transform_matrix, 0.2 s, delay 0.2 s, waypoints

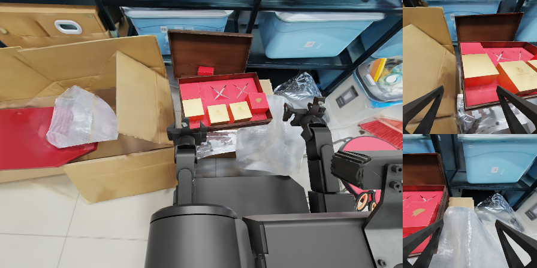R 446 -225 471, 94 1 -35, 0 -100 -1, 99. L 371 232 460, 92 0 -38, 0 -100 0, 99. Camera 69 194 1091, 38 -2 -93, -2 -100 2
right matrix: 0.350 0.005 0.937 0.446 -0.009 -1.000 0.009 -0.225 0.937 -0.011 -0.350 0.471; gripper: 0.099
left matrix: 0.381 0.000 0.925 0.371 0.000 -1.000 0.001 0.232 0.925 -0.001 -0.381 0.460; gripper: 0.099

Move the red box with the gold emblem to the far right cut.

right matrix: 0.467 0.037 0.884 0.459 -0.003 -0.999 0.043 -0.189 0.884 -0.023 -0.466 0.478
left matrix: 0.493 0.038 0.869 0.403 0.015 -0.999 0.034 0.229 0.870 -0.004 -0.493 0.490
